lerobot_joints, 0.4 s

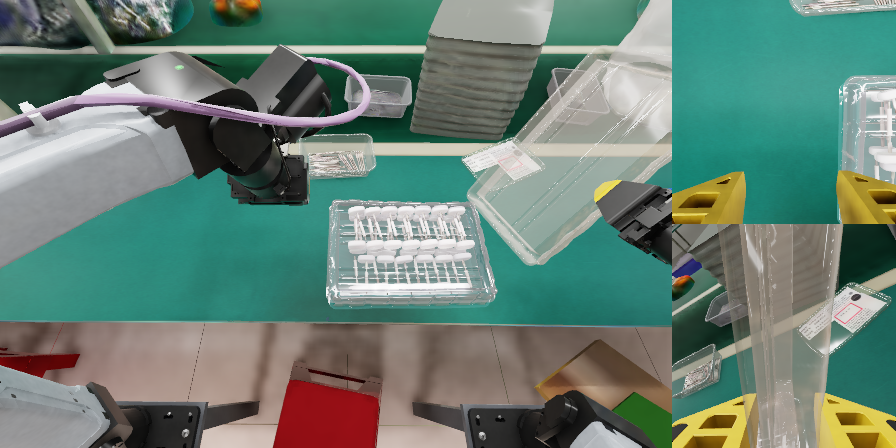R joints -33 50 36 -14 -38 14, 294 -381 229, 92 13 -37, -7 -87 -49, 24. L joints -41 101 94 -64 -16 -38, 330 86 186, 40 1 -91, 1 -100 0, 42. Camera 59 -6 560, 49 1 -87, 1 -100 0
{"right_j1.pos": -33.0, "right_j2.pos": 50.4, "right_j3.pos": 36.5, "right_j4.pos": -13.9, "right_j5.pos": -37.8, "right_j6.pos": 13.6, "right_grip.pos": 26, "left_j1.pos": -40.7, "left_j2.pos": 101.4, "left_j3.pos": 93.9, "left_j4.pos": -64.0, "left_j5.pos": -15.6, "left_j6.pos": -38.5, "left_grip.pos": 45}

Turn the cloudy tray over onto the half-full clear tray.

{"right_j1.pos": -11.8, "right_j2.pos": 50.0, "right_j3.pos": 39.2, "right_j4.pos": -4.6, "right_j5.pos": -12.3, "right_j6.pos": 1.3, "right_grip.pos": 0, "left_j1.pos": -40.7, "left_j2.pos": 101.4, "left_j3.pos": 93.9, "left_j4.pos": -64.0, "left_j5.pos": -15.6, "left_j6.pos": -38.5, "left_grip.pos": 46}
